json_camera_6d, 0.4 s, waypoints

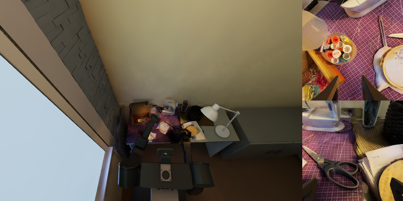R 318 308 1218, 2 -49 87, 100 -1 -3, 99. L 51 187 1254, 12 10 99, 79 59 -16, 31. Camera 1216, -2 -63 -78
{"right": {"position": [0.318, 0.308, 1.218], "rotation": [-0.025, -0.869, -0.494, 0.999, -0.011, -0.033], "gripper": 0.099}, "left": {"position": [0.051, 0.187, 1.254], "rotation": [0.597, -0.802, 0.010, 0.793, 0.589, -0.158], "gripper": 0.031}}

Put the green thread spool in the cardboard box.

{"right": {"position": [0.316, 0.307, 1.218], "rotation": [-0.025, -0.869, -0.494, 0.999, -0.011, -0.033], "gripper": 0.099}, "left": {"position": [0.051, 0.183, 1.273], "rotation": [0.599, -0.800, 0.011, 0.793, 0.592, -0.146], "gripper": 0.032}}
